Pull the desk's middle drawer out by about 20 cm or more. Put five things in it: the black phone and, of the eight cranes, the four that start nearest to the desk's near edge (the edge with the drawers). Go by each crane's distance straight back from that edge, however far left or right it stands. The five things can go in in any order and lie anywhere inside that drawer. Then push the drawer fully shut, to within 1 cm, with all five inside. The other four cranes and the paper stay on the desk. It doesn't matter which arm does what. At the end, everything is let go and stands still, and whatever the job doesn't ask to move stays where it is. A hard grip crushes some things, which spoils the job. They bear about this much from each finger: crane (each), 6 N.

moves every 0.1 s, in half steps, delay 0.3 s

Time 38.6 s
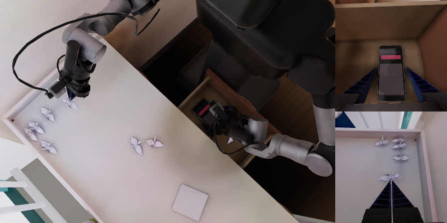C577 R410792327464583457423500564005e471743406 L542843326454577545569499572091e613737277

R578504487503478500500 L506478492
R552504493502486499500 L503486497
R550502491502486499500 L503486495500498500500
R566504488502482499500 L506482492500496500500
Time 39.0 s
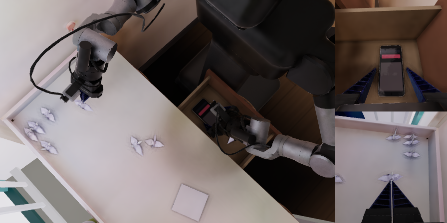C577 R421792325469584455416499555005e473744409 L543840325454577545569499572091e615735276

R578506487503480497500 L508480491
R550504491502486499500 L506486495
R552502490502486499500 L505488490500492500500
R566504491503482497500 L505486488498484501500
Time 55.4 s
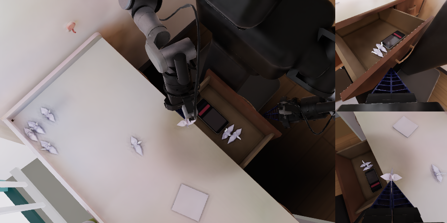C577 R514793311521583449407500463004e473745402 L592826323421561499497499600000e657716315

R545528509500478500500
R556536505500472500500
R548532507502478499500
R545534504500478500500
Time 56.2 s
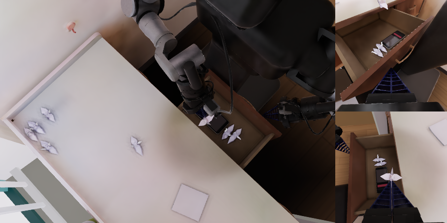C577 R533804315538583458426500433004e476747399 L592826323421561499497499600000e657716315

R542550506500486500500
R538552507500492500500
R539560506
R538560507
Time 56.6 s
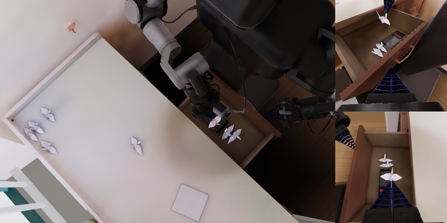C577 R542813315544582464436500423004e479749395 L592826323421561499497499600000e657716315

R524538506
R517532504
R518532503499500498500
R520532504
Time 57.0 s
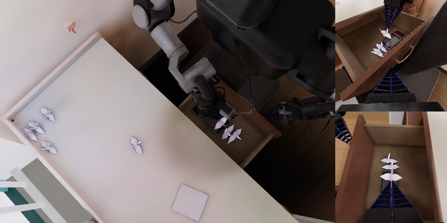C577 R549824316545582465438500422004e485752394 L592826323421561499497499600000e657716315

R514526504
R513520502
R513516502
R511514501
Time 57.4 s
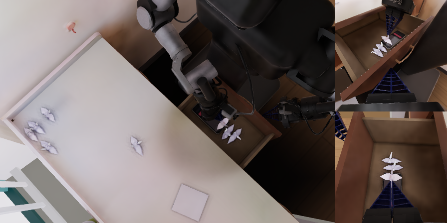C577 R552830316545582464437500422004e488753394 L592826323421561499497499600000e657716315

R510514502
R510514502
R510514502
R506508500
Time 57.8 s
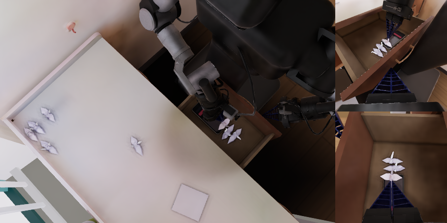C577 R554833316545582464437500422004e490754394 L592826323421561499497499600000e657716315

R504504502
R503500500
R503500500
hold
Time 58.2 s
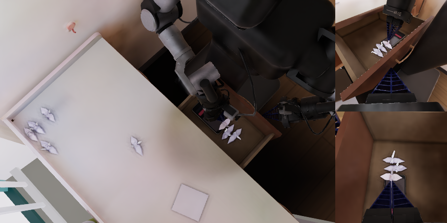C577 R554835317545582464437500422004e491754394 L592826323421561499497499600000e657716315

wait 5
R502500499499500498516
R502500499499500498516
R492478506500500500509
R485456513
R471438512499510498500
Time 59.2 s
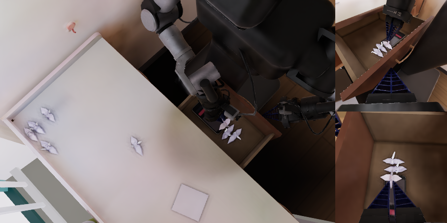C577 R555835316546581464438500422014e491754394 L592826323421561499497499600000e657716315

R459432514499522498500
R447430518497530500500
R440428519497536500500
R424434509499538498500
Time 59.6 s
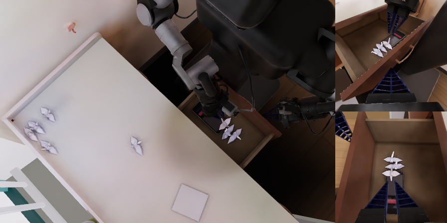C577 R551826320543582462434501425019e487753399 L592826323421561499497499600000e657716315

R413438500499538498500
R414454492498532501500
R429466487497524500500
R430470486497524500500
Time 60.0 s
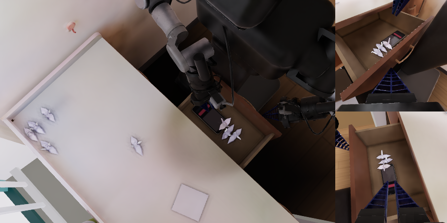C577 R537813323532582453417501445019e484751412 L592826323421561499497499600000e657716315

R454480492500516500500
R455482491500514500500
R440476485498520501500
R426472481498524501500
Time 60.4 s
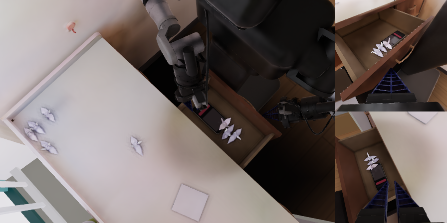C577 R522806321523582447408501461019e481748417 L592826323421561499497499600000e657716315

R453480488497516500500
R450482482498516501500
R442480475500522500500
R430476467498524501500
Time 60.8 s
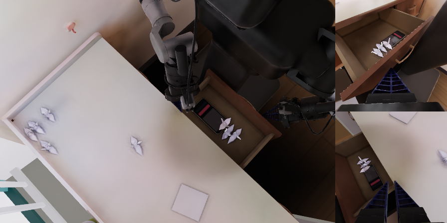C577 R511803319516582445404501473019e480747417 L592826323421561499497499600000e657716315

R456486479498514501500
R461488478498522501500
R455488472497534500500
R449484465497538500500
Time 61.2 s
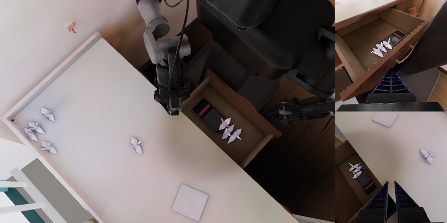C577 R500799315508582443401501487019e479747415 L592826323421561499497499600000e657716315

R449488465500538500500
R451488460498538501500
R451490460498538501500
R458492462499534498500
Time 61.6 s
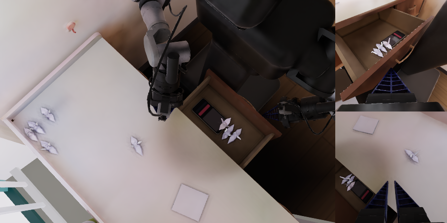C577 R491797310494582443401500511019e482750410 L592826323421561499497499600000e657716315

R463492466499530498500
R470494471500524500500
R483496483498512501500
R486496486498510501500
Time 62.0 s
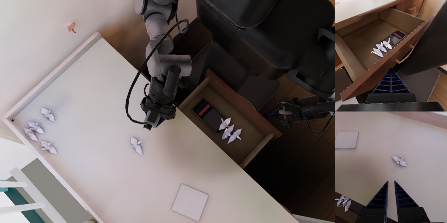C577 R482796303479582446407501536019e486753400 L592826323421561499497499600000e657716315

R483498486500512500500
R484496482500512500500e485490476
R483496486498512501500e479488478
R487496488498508501500
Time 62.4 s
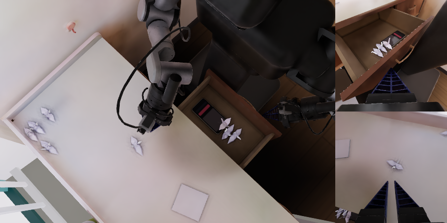C577 R479796300473582449411500546019e488753394 L592826323421561499497499600000e657716315

R488498489500508500500
R487498488500510500500
R489496491498508501500
R493496495e482490494
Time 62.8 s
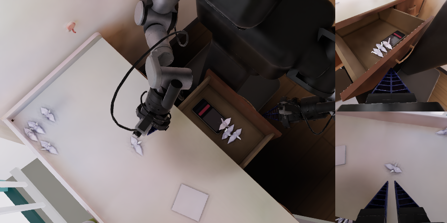C577 R476795297470582451415500553019e486752390 L592826323421561499497499600000e657716315

R497498497e480490496
R496498498
hold
hold
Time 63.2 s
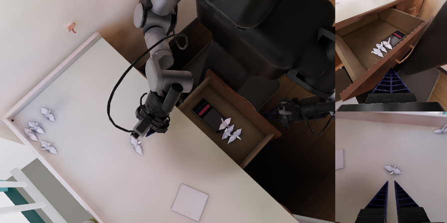C577 R475795296467581452418501557019e485751388 L592826323421561499497499600000e657716315

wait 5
R494514490
R489528483
R488532486
R494520490e488492492
R495514491e484490490
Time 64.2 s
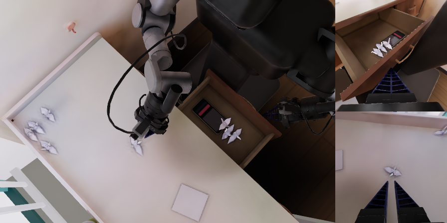C577 R474797294467581451418501557019e484750388 L592826323421561499497499600000e657716315

R494514492
R495516494
R496514493
R498512491
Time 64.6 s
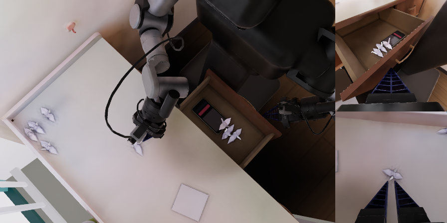C577 R472801292467581451418501557019e483749386 L592826323421561499497499600000e657716315

R499512493
R498512494e488492492
R502508496e486492493
hold
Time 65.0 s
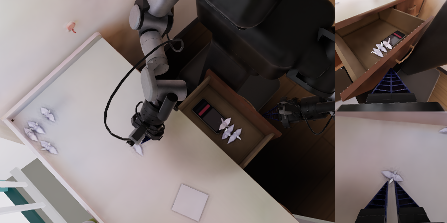C577 R471803291467581452418500557019e482749385 L592826323421561499497499600000e657716315

hold
hold
hold
R500502500502500499487
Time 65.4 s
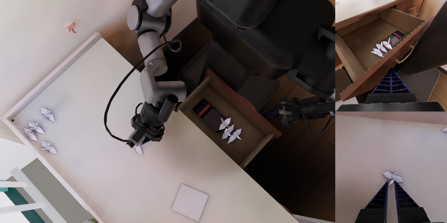C577 R471804290467581452418500557019e481748385 L592826323421561499497499600000e657716315

R500500500502500499487
R497498500500500500495
R500500500
hold
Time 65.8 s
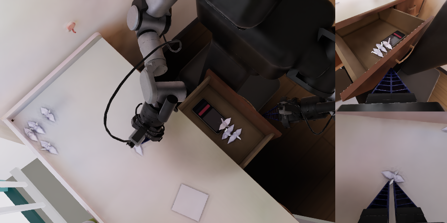C577 R471805290468582452418501557009e481748385 L592826323421561499497499600000e657716315

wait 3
R503488503
R505476506
R507440515
R511410519
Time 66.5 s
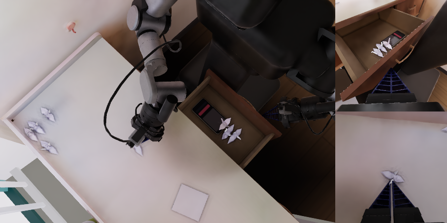C577 R471804290468582452418501557006e481748385 L592826323421561499497499600000e657716315

R507434505
R500478497
hold
hold
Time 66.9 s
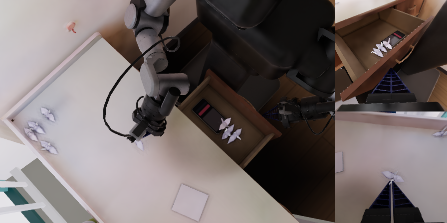C577 R473792293468582452418501557006e479747385 L592826323421561499497499600000e657716315

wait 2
R527500511501482502500
R558498519501466502500
R544502515500478500500
R544500515500478500500
R561500522502466499500
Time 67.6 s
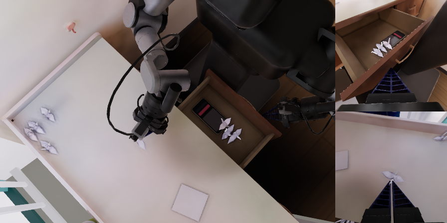C577 R476791294471582450413500549006e478746386 L592826323421561499497499600000e657716315

R545502517502478499500
R541500515500478500500
R562500521500466500500
R543502516500478500500
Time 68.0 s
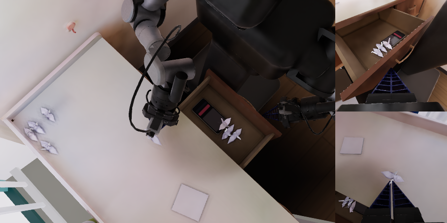C577 R486791298482582446405500532006e476746391 L592826323421561499497499600000e657716315

R543502516502478499500
R561500522503466500500
R544500515501478502500
R543500513500478500500
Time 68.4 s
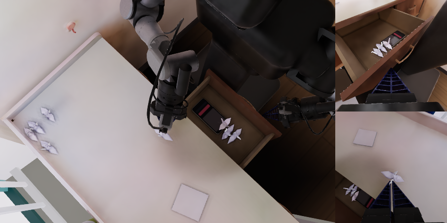C577 R495791301491582443401500515006e475746394 L592826323421561499497499600000e657716315

R559500520500466500500
R567506527500462500500
R565510527500462500500
R557518527502462499500
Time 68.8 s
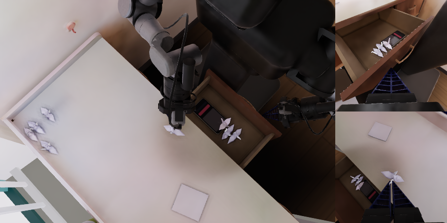C577 R505791304503583444400499494006e473745396 L592826323421561499497499600000e657716315

R549520527502462499500
R542528528501462502500
R537532529501462502500
R536536530502462499500
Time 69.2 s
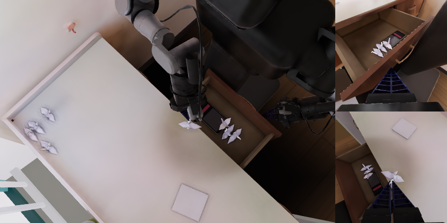C577 R518793310519583447406500466006e471743398 L592826323421561499497499600000e657716315

R532540528502462499500
R530544527501464502500
R529544522501464502500
R532552523503472500500
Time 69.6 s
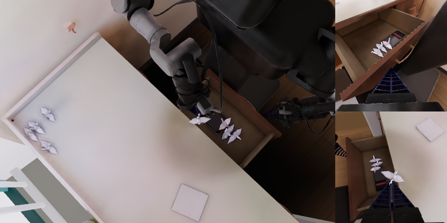C577 R527799315534583455420500440006e468740399 L592826323421561499497499600000e657716315

R531560518501484502500
R530548517503490500500
R530552514
R532560507
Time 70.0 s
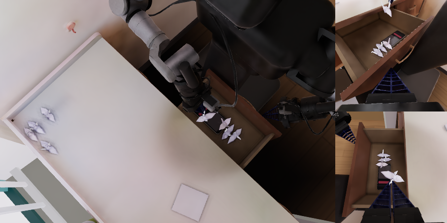C577 R533809319542583463435499424006e467740397 L592826323421561499497499600000e657716315

R534564513
R523544509
R519538507501500502500e528520502
R520536504e530520501
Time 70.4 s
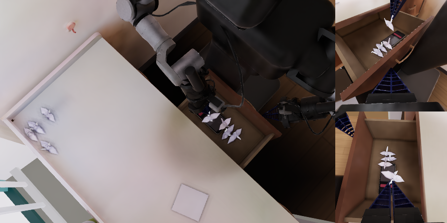C577 R539820321543583465437500422006e472744396 L592826323421561499497499600000e657716315

R521534506
R515528506
R512522505503498500500
R511518504
